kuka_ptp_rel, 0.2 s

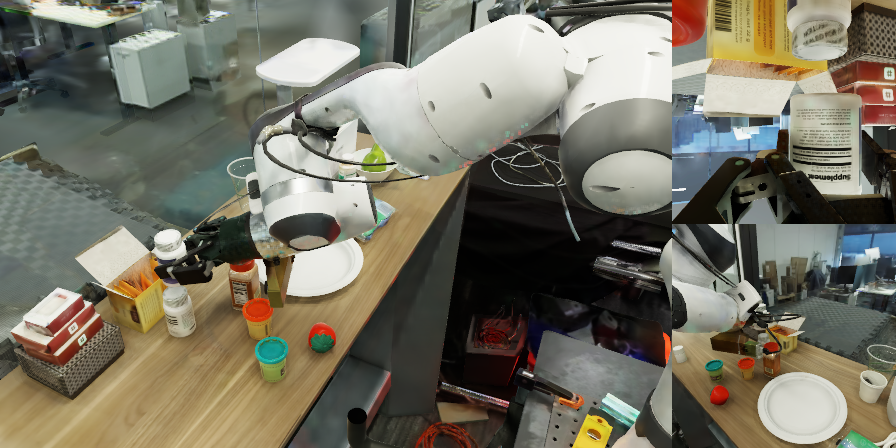R joints 40 31 -33 -108 144 150 -138, 762 144 151, 85 36 -39, -39 92 0, 47. Camera 201 630 702, 39 -72 -57, -88 -47 0

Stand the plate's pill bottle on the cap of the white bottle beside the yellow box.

PTP_REL {A1 0.05, A2 0.06, A3 0.01, A4 -0.02, A5 0.44, A6 0.03, A7 -0.36}
GRIP(6.6)
